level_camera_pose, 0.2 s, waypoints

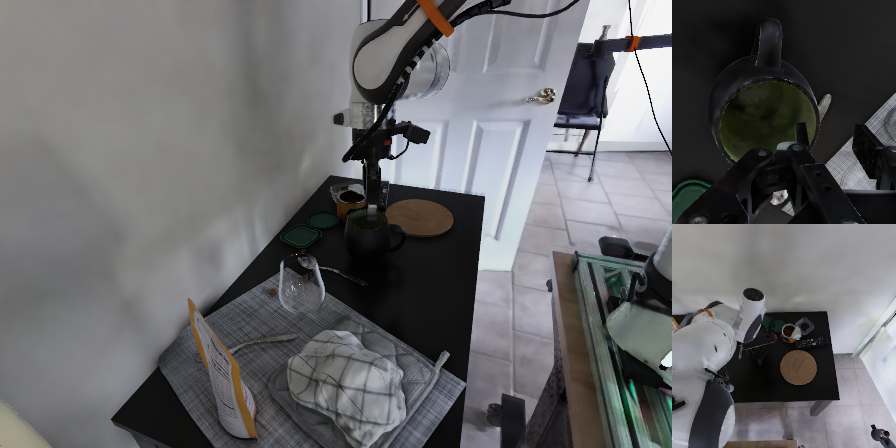R 60 398 656, 0 98 -22, -2 -22 -98, 39. Camera 545, -2 54 84, 100 3 0
R515599414500598478498478402039

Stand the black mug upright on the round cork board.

R514612413500598478498478402039
